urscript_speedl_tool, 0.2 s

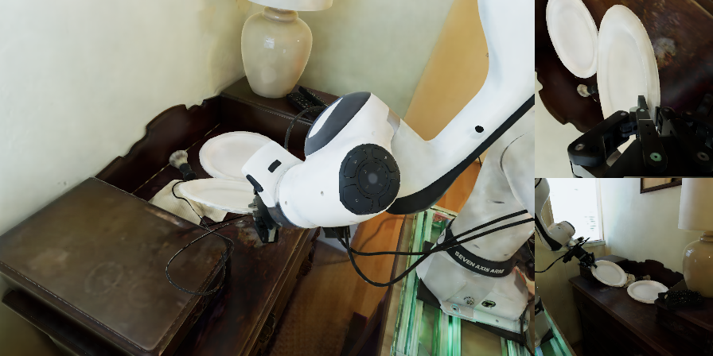R 19 447 434, -29 76 58, 9 63 -77, 11. Camera 605, 6 64 76, 100 -10 0

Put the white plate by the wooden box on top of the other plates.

speedl(in_tool([0.000, 0.004, 0.004, -0.02, 0.01, 0.00]), a=5)
rq_move(255)
